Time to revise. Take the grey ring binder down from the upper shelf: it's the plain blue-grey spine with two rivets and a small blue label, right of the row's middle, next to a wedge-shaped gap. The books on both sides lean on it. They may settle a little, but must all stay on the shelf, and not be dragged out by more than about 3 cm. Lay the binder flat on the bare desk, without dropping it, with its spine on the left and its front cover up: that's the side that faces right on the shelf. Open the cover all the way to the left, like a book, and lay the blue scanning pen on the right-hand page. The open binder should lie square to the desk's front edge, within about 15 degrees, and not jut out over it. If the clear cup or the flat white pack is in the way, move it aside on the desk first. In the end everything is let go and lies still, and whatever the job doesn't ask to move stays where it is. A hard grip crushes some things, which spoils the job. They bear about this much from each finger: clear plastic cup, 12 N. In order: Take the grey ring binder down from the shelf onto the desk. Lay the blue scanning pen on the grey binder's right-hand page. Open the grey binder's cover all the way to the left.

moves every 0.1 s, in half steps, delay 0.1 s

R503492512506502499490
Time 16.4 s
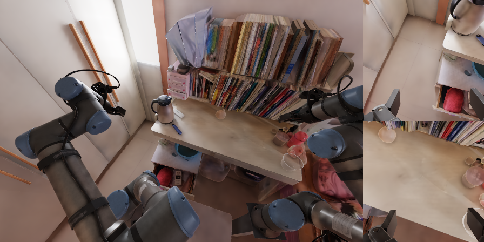C549 R635633365501588547600501496088 L412633377500588547600501498087

R505484521513504495490
R510462549529508491480
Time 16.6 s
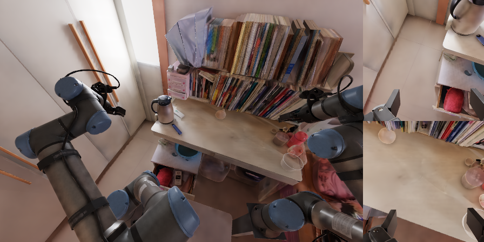C549 R635633367502587549600500495082 L412633377500588547600501498087

R514446567540510486489
R519428590554514483480
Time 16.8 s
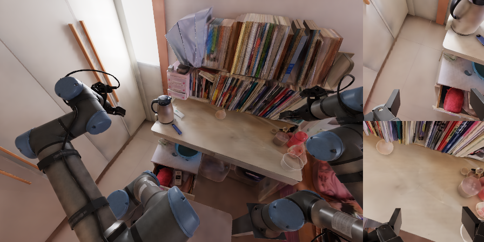C549 R636629371506582557600497493072 L412633377500588547600501498087

R524420599559516480490
R525414605563516479481
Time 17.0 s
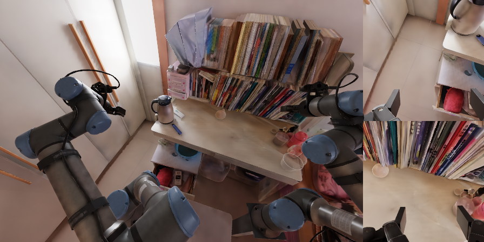C549 R638622380513570570599494487062 L412633377500588547600501498087

R523414606563516479490
R523414606563516479481
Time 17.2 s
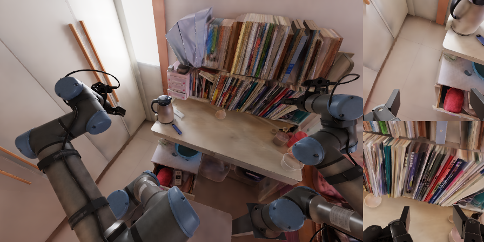C549 R640614389522553582598490481052 L412633377500588547600501498087

R523414606563516479489
R523424595555516481490
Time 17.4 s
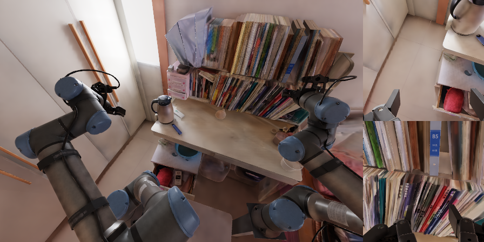C549 R642606399529534590596489473042 L412633377500588547600501498087

R520434584549514482500
R514452558534510488500
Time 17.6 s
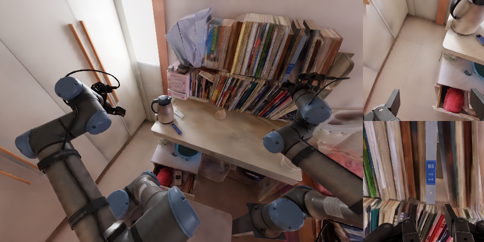C549 R644599408535515592594488467037 L412633377500588547600501498087

R510466541524506490500
R506484517509504496500
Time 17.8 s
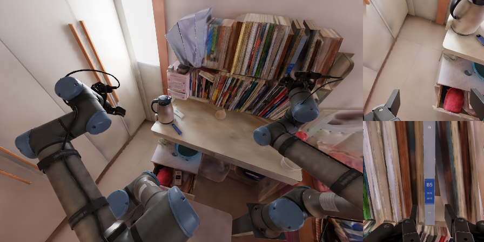C549 R645594413538504592592488463037 L412633377500588547600501498087

R504494507
hold
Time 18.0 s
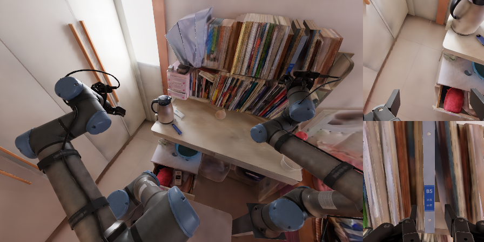C549 R646593415539501592591488461037 L412633377500588547600501498087

hold
hold
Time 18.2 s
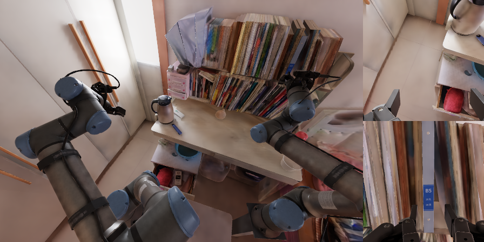C549 R646593415539501592591488461037 L412633377500588547600501498087

R505498511
R510500524
R523502554
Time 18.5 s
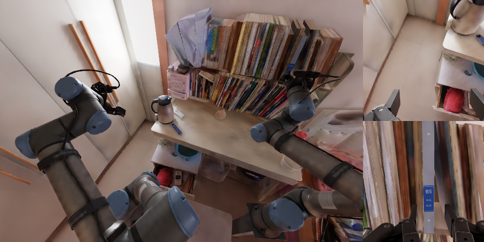C549 R646593415539501592591488461037 L412633377500588547600501498087

R534504574
R541506587
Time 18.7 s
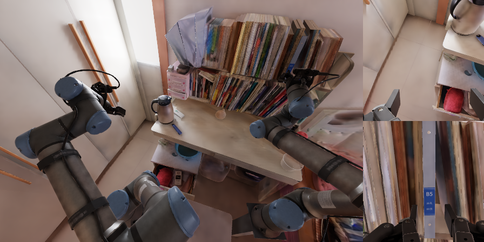C549 R648593421539501592591488461037 L412633377500588547600501498087

R539506587
R530506567
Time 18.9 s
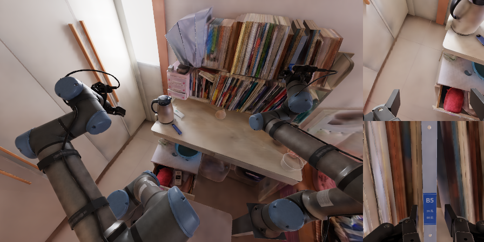C549 R652593429539501592591488461037 L412633377500588547600501498087

R522504548
R511504520
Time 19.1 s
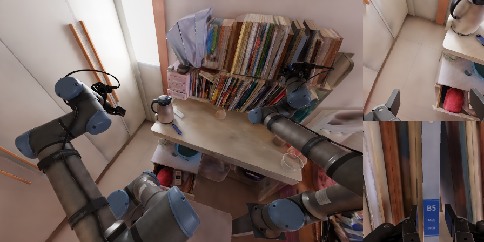C549 R655594435539501592591488461037 L412633377500588547600501498087

R504502509
hold
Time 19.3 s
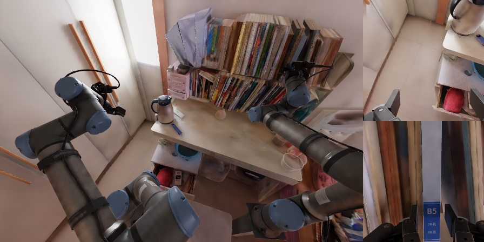C549 R656594437539501592591488461037 L412633377500588547600501498087

hold
R502502501
R503502503
R503500505
R503500505
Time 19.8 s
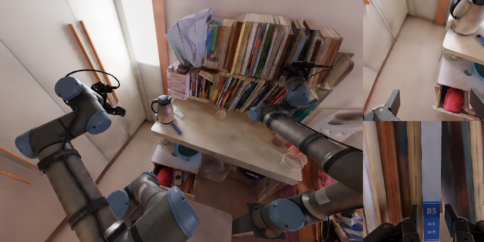C549 R656594437539501592591488461037 L412633377500588547600501498087

R503500505
R503500505
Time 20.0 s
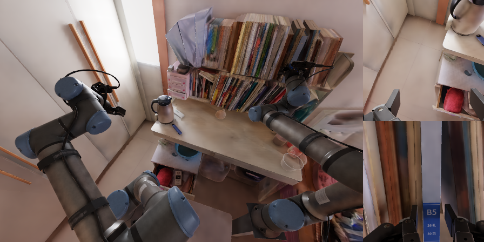C549 R656594437539501592591488461037 L412633377500588547600501498087

R503500505
R503500505
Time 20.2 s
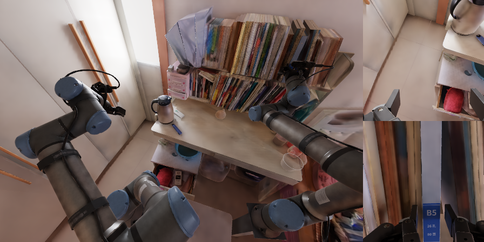C549 R656594438539501592591488461037 L412633377500588547600501498087

R501502506
R501500506
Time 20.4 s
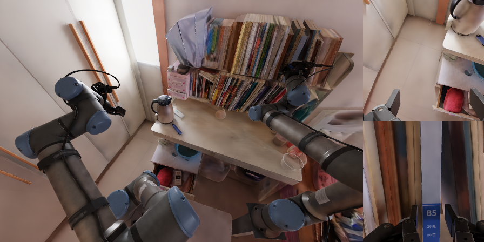C549 R656594438539501592591488461037 L412633377500588547600501498087

R501502506
R503500505
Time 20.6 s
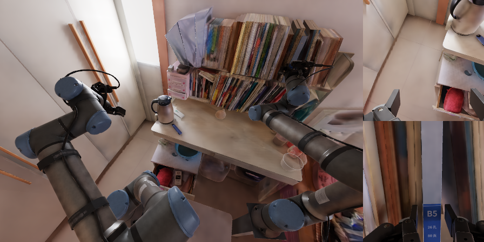C549 R656594439539501592591488461037 L412633377500588547600501498087

R503500505
R503500505
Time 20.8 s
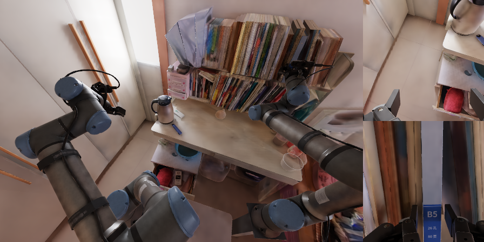C549 R657594439539501592591488461037 L412633377500588547600501498087

R503500505
R500500500
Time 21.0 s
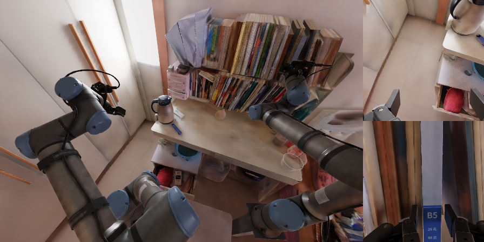C549 R657594439539501592591488461037 L412633377500588547600501498087

R500500500
hold
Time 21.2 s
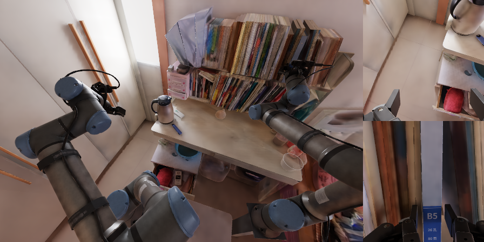C549 R657594439539501592591488461037 L412633377500588547600501498087

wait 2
R500500500500500500463 L507508504
R500500500500500500463 L514514509500496500500
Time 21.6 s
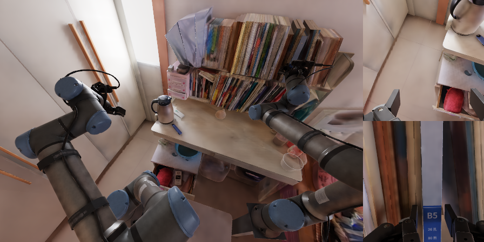C549 R657594439539501592591488461036 L412633377500588547600501498087

R500500500500500500464 L531532519498492500500
R500500500500500500476 L541546525498490499500
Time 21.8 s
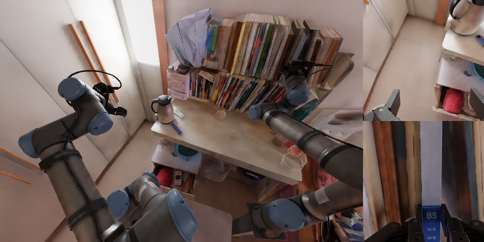C549 R657594439539501592591488461024 L414634378500588547600501499087

R498498499500500500475 L560568537498488499494
R497498495500500500475 L570578545498484499494
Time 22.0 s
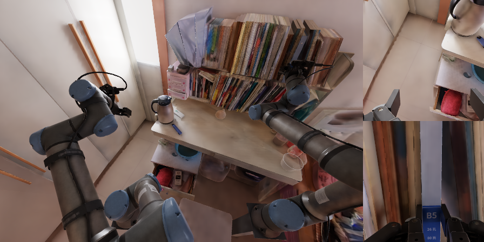C549 R657594439539501592591488461025 L418639381498589546600500503087

R491496481 L587594555496480499491
R486494468 L594600558496480499500
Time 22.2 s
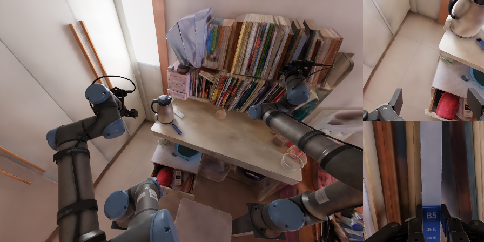C549 R657594439539501592591488461025 L425646385496589546600500508081

R479496454 L598606559496478499495
R477498446 L598604559498478499500
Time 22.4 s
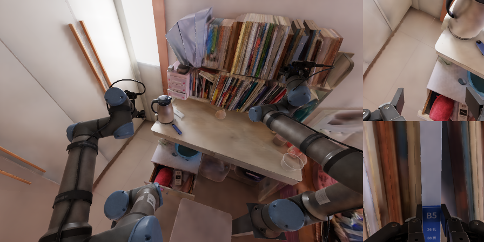C549 R655593436539501592591488461025 L434656391493590544599500515078

R481500455 L596606559497478497500
R489498470 L596604559497480497500
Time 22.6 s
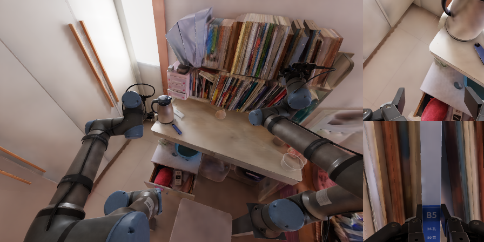C549 R653593431539501592591488461025 L443665396491590543598500522076

R495500487500500500514 L596606559496478499500
R496500491500500500513 L598604559496478499500
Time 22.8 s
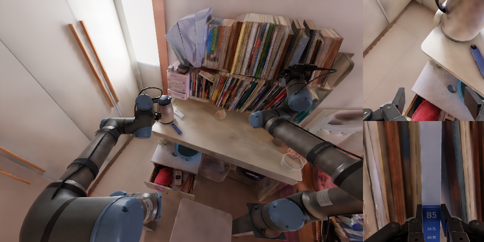C549 R652593429539501592591488461025 L452675402489591541596499529076

R503500505500500500514 L599602561496478499494
R508500517500500500507 L597602561498480499494
